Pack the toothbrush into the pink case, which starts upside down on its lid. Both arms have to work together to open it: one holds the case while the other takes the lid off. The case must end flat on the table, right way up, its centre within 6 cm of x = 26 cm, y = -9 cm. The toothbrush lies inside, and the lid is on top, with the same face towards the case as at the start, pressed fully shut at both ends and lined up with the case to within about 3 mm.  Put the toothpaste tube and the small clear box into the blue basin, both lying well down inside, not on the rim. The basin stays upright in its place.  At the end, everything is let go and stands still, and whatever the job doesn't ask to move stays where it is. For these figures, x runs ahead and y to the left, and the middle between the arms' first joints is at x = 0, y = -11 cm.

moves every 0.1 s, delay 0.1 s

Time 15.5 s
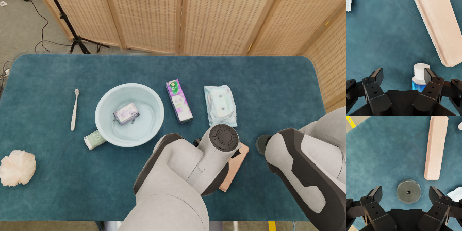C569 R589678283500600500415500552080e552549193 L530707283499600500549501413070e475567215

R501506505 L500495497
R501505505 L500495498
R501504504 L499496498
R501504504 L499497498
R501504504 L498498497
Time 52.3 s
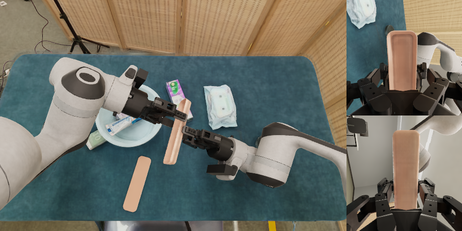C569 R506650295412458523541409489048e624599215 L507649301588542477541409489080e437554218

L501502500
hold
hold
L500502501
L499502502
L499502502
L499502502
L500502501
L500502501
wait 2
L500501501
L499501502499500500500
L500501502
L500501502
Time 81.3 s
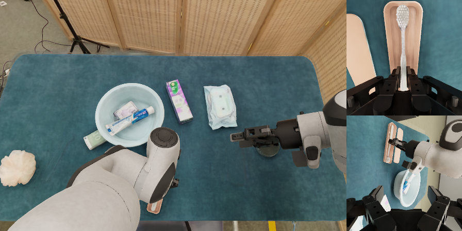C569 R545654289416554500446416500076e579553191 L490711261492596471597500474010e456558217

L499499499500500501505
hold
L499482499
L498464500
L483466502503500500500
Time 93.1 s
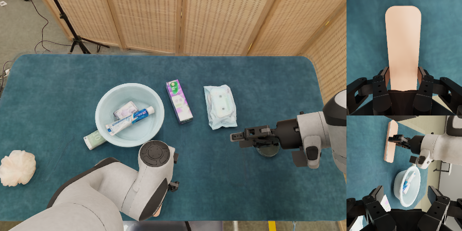C569 R545654289416554500446416500076e579553191 L489708260498599484597498475048e451555212

L497521503501501503490
L496523503501501503490
L495526502501501503490
L495526502500501503490
L495523502
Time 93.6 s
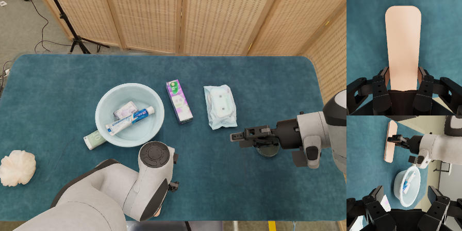C569 R545654289416554500446416500076e579553191 L489709260498599485597498475048e452555212

L495523502500501503490
L495523502500501503490
L495523502500501503490
L495523502500501503490
L495523502501501504490
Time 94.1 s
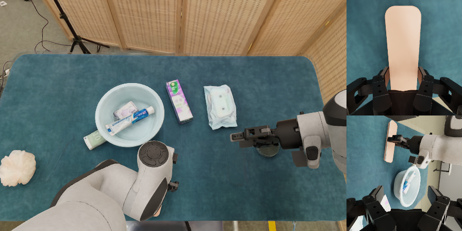C569 R545654289416554500446416500076e579553191 L489709260499599484597497475048e452555213

L495523502501501504490
L495523502501501504490
L497511501501501504528
L498499499501501504528
L498499499501501504528
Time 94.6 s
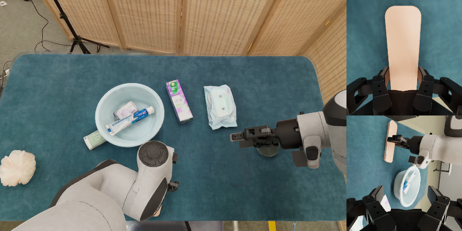C569 R545654289416554500446416500076e579553191 L489709260499599484597497475051e452555212

L499499500500500503522
L500481500500500502514
L499463500500499502505
L500446500
L501435499
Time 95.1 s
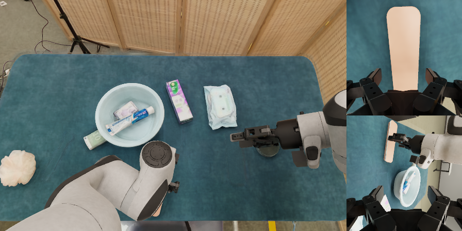C569 R545654289416554500446416500076e579553191 L489707261496599485596500473076e450554211

L500430498
L499430498
L497450499
L496470501
L495488502
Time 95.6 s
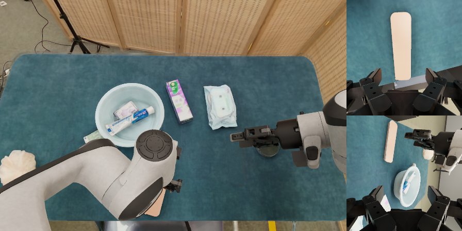C569 R545654289416554500446416500076e579553191 L490683260498599485596498473076e428549201

L494499502500499503500
L494503502500499504500
L496503502500499503500
L498502503
L499502503
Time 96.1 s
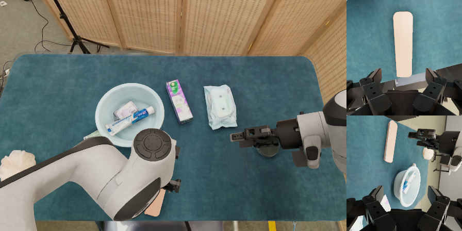C569 R545654289416554500446416500076e579553191 L489681260496599485597500474076e425549199

L500501503
L501500503
L502499502
L502498502
L502499501
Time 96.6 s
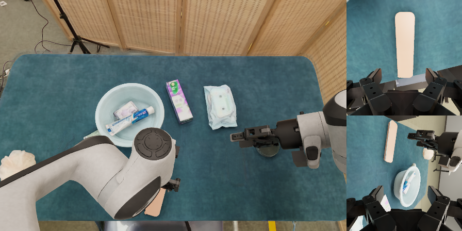C569 R545654289416554500446416500076e579553191 L488682260496599485597500475076e426549200

hold
hold
hold
hold
hold
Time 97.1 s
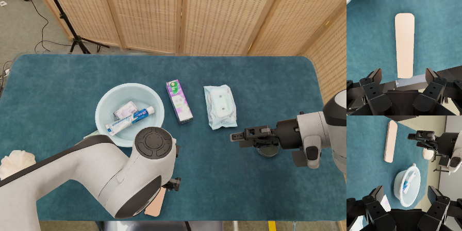C569 R545654289416554500446416500076e579553191 L489682261496599485597500475076e426549200

hold
hold
hold
hold
hold
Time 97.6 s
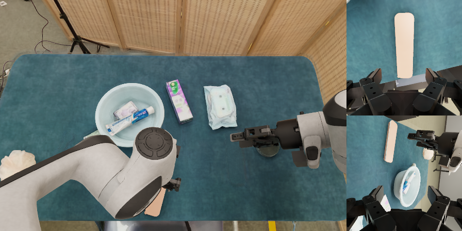C569 R545654289416554500446416500076e579553191 L489682261495599485597500474076e426549200

hold
hold
hold
hold
hold
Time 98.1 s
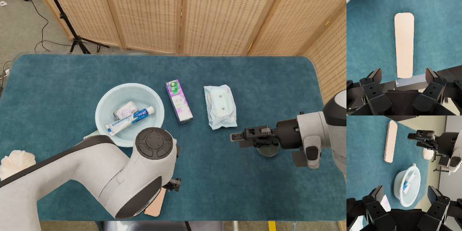C569 R545654289416554500446416500076e579553191 L489682260495599485597500474076e426549200

done
